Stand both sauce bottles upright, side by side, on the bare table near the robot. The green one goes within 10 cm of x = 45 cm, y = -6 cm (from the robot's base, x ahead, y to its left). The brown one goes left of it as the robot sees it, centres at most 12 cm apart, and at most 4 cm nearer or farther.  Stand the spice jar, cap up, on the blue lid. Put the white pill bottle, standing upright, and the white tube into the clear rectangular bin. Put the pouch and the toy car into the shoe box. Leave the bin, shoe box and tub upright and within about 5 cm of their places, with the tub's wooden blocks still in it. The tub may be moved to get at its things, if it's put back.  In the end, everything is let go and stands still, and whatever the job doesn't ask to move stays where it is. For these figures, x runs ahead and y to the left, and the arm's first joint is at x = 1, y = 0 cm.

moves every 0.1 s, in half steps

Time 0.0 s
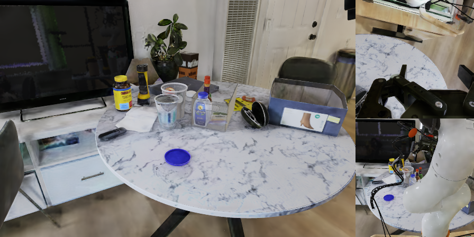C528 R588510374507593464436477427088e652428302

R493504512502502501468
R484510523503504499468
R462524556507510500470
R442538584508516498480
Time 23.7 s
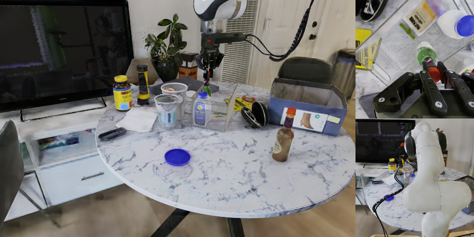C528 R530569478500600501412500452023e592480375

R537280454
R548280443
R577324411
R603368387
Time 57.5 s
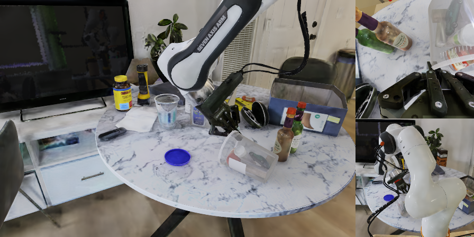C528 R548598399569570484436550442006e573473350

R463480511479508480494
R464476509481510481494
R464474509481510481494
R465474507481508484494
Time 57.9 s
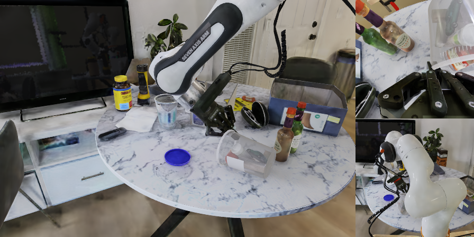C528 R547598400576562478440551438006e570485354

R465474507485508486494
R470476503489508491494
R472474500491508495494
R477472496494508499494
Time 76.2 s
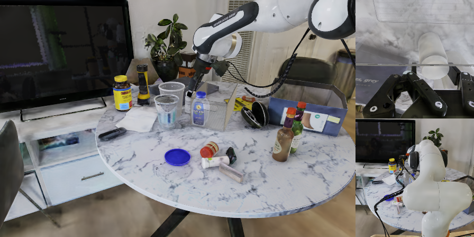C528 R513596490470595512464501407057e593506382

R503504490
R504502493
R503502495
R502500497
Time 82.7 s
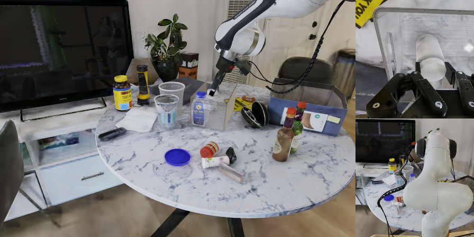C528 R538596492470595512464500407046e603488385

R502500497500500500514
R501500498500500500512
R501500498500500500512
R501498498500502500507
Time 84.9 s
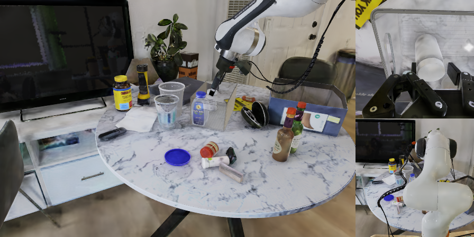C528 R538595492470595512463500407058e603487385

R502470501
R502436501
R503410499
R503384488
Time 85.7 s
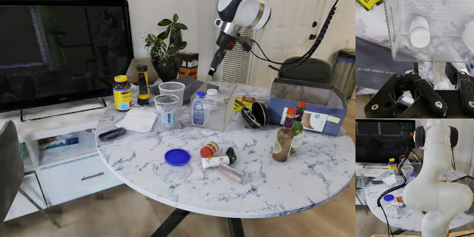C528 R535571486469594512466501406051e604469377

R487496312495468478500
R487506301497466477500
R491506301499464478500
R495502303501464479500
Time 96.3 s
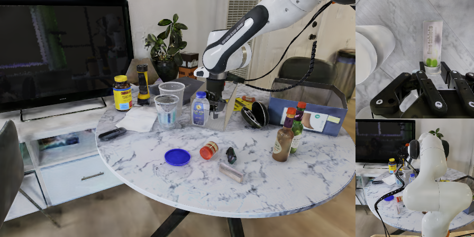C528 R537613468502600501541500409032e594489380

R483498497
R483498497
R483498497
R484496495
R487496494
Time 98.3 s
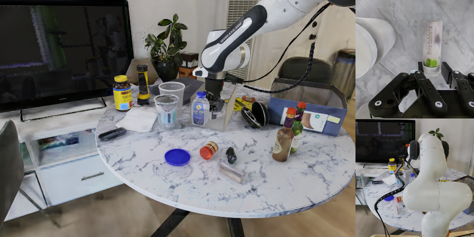C528 R535613467500600499541499409040e594490380

R501496503500500500505
R501496503
R500494504
R500494504
R500494504
R501496503
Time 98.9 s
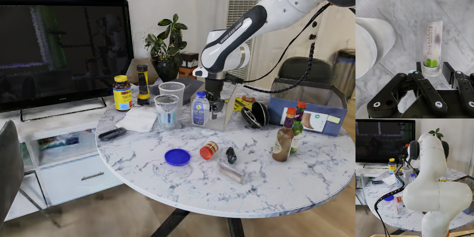C528 R535613467500600499541499409043e594490380

R501496503
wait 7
R501484498
R500470500
R501436498
R502408497
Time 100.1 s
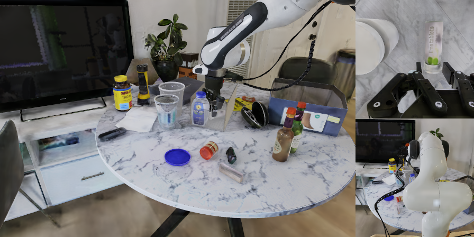C528 R535609468500600500541500409043e594488380

R503366495
R506336490
R510328476
R514332462
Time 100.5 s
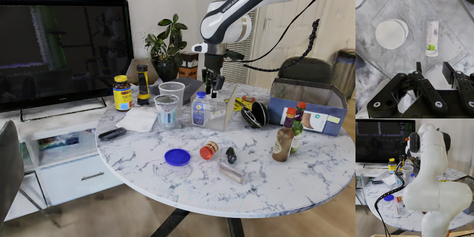C528 R533587470500600500541500409043e596478377

R519374446498508499509
R520414435498516499509
R523452423498540499507
R523474416498560496500
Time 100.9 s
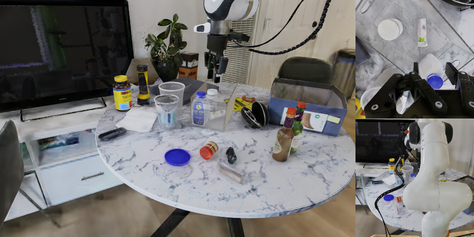C528 R534572465499600499533499406052e599465372

R523488404499576497500
R521492398502584497500
R524496391505588499500
R529498386505588499500
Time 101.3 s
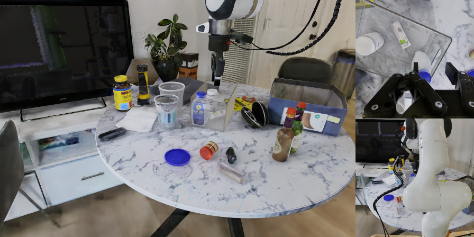C528 R535571452500600497495497400052e599457364

R531498383505590499500
R533496382505590499500
R535496383505590499500
R535496383506590501500
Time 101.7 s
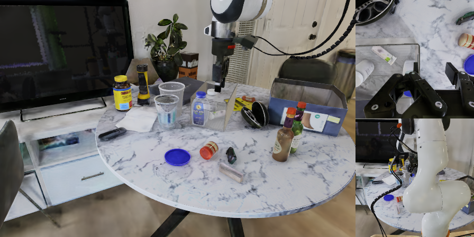C528 R536572437501600497455498411052e599449355

R534496385506590501500
R534496385506590501500
R534498385506592501500
R531500386506592501500
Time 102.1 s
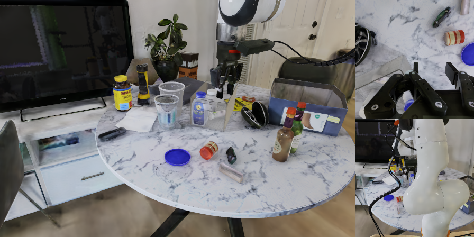C528 R538572422501600498422500438052e602442347

R531506395506590501500
R531512402506590501500
R529518417506584501500
R529524429506580501500
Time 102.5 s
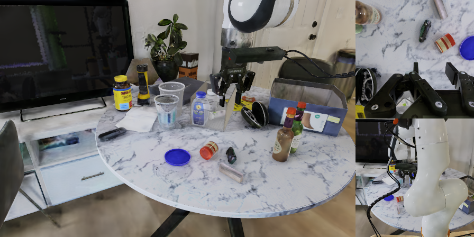C528 R540575409501600498403501475052e604438341

R525538438505560503500
R525548443505544503500
R523576451505528503500
R520602456505520503500
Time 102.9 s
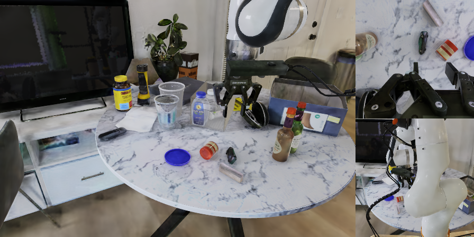C528 R541582401500600498400500493052e602439339

R515620472503514502500
R510630483504510500500
R507610492504508500500
R504586500504506500500
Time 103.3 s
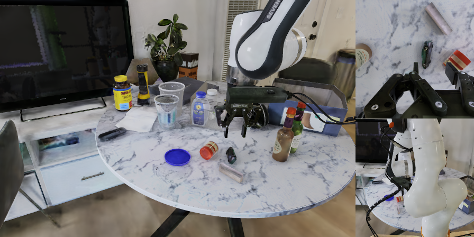C528 R543598397501600499400501496052e595444343

R501550505503506502500
R498524511503504502500
R498508511502504504500
R499504509502504504500
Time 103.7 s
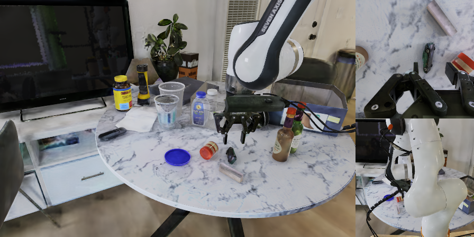C528 R543602398501600499400501497052e592447345

R501504505
R502506504
R503506502
R503506499
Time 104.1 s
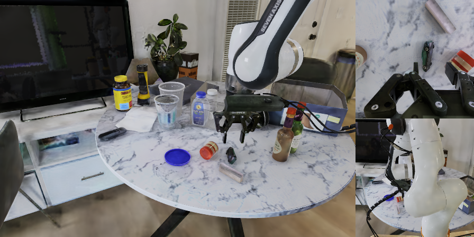C528 R543602398500600499400500498052e592447345

R504506498
R505504496
R505500496
R504498498
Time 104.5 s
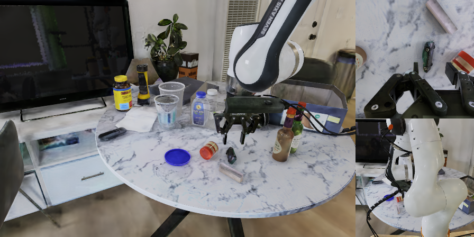C528 R543603398500600500400500498052e592448345

R501496498
hold
R501496498
R501496498
R501496498
R501496498
R501496498
R501496498
R501508498
R501518498
R501536498
R500552500
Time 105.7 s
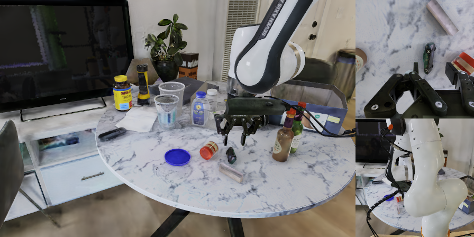C528 R543604398500600500400500499052e591448346

R499566502
R500576504
R496570507
R494562510
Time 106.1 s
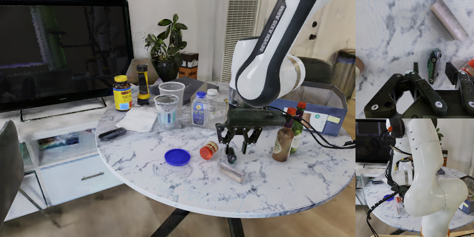C528 R545611396500600500400500500052e588452348

R489544514
R486530515
R486522515
R487516513
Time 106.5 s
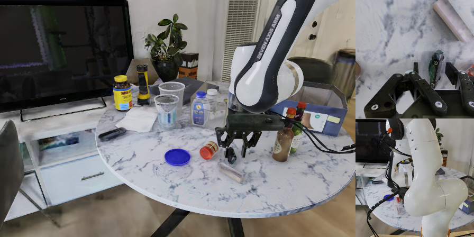C528 R545614396500600500400500500052e587455350

R487516513500496500460
R491516511500498500460
R494514506500498500460
R496510502500498500460
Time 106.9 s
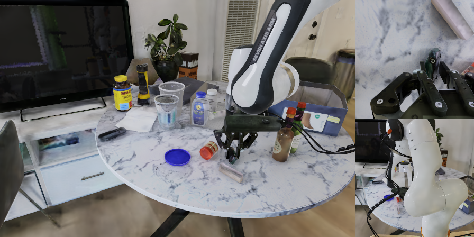C528 R543616398500600500400500498028e586456351

R499504502500500500470
R504500498498500499473
R506502494499500497474
R506502494499500497475
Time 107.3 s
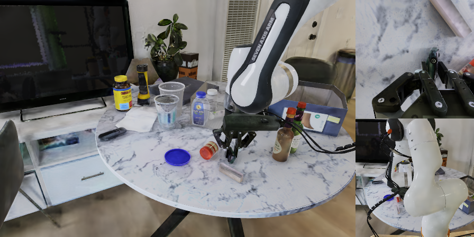C528 R542615399499600501400499498025e586456351

R507502492499500497475
R507502492
R507502492
R507502492
R507502492
R507502492
R507502492
R507502492
R509502493
R508502495
R508502495
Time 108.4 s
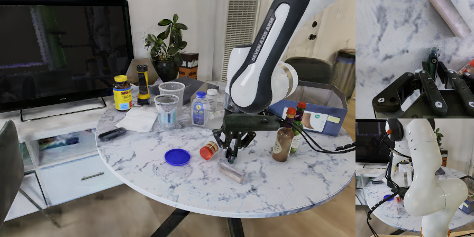C528 R542615398499600501400499498024e586456350

R508502495
R508502495
R508502495
R508502495
R508502495
R508502495
R508502495
R508488495
R508474495
R511432497
R512390503
R516342512499502502477
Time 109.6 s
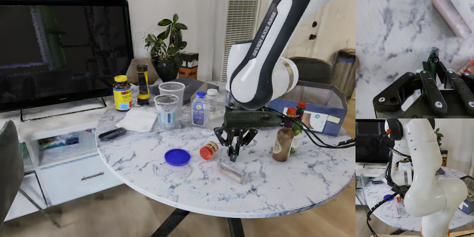C528 R544611398502600500400502497022e588453348

R518302520500502504478
R533286531501504505478
R549286539501504505490
R576322560501510505490
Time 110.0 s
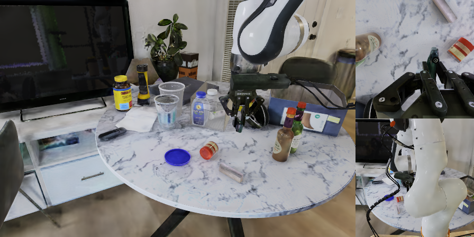C528 R548586405502600499400502498022e601440341

R597360579501516505490
R615410600502518504490
R625448615502518504490
R628470621502516504490
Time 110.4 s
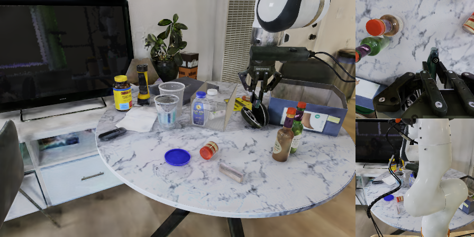C528 R565574419501600499400501508022e612435340

R622478627502516504490
R613480634502516504490
R608482639502516504490
R604486645501516503490
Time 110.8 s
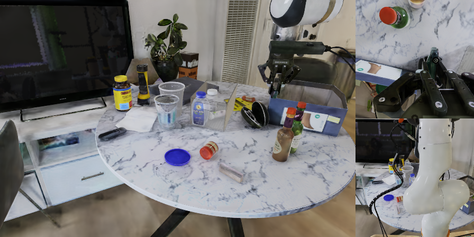C528 R585573436501600500402501518022e614437346

R605490647501516503490
R608490651501518503490
R608492654501518503490
R610490655502516504490
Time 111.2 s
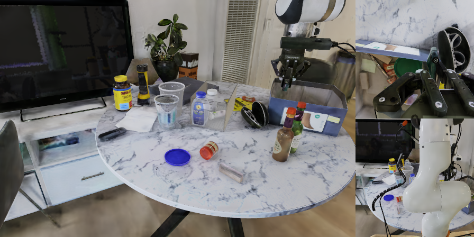C528 R603573454502600499404502528022e614442356

R609490657502516504490
R607500653502516504490
R603508651502518504490
R579544625502512504490
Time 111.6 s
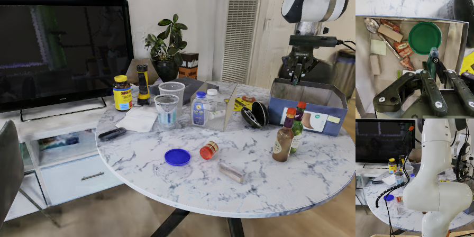C528 R621574472501600499407502538022e615451367

R558574602502506504490
R527604572
R506618552
R497620547505498503490
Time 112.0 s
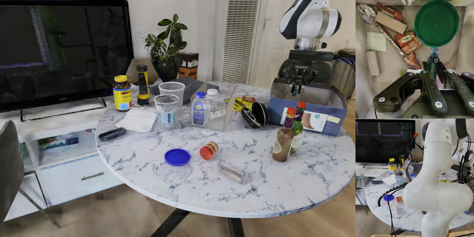C528 R626591477502600496408503540022e615463378

R497616545510498503490
R498592546510498503490
R501572545510500506480
R500560535508500507479
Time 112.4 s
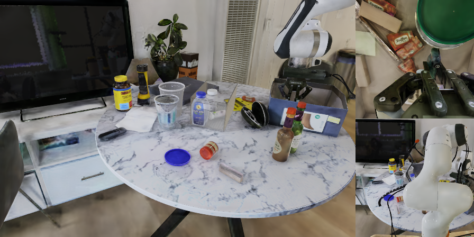C528 R626607478503600496408504540020e613472383

R499552537508500507480
R498536538509500508490
R497524540509500508490
R500518539509500508490
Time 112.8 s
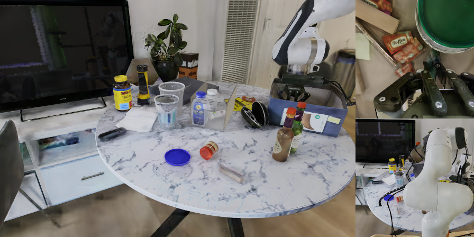C528 R626612478503600496408504540020e613476385

R499518537510498506490
R500518535509498505490
R501518533509498505490
R501518533509500505490
R501518533509500505490
R501518533509500505490
R501518533509500505490
R501518533509500505490
R501518533509500505490
R501518533509500505490
R501518533509500505490
R502518532509500505490
R502518532509500505490
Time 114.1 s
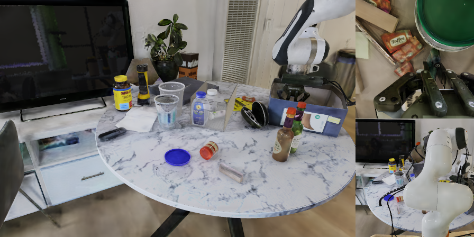C528 R626612479502600496408504539020e614477385

R502518532509500505514
R502518532509500505513
R502518532509500505513
R503512534509500505507
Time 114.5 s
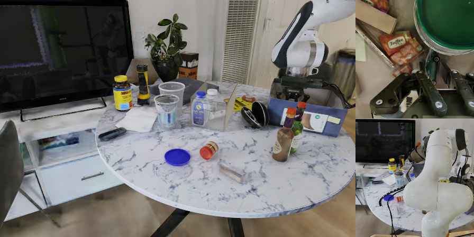C528 R625615479502600497408503539033e614478386

R504498533509500505500
R501484526507500504500
R498482515
R495486504
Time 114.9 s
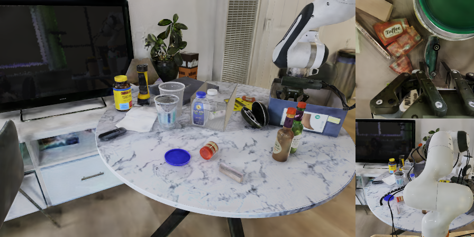C528 R626615483500600500408500540033e616480387

R493492496
R495494492
R498494492
R500494493
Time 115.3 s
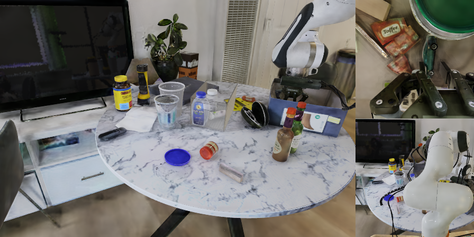C528 R626615484500600501408500539033e616480387

R500494493
R500494493
R501494491
R501496491
R501498491
R500498493
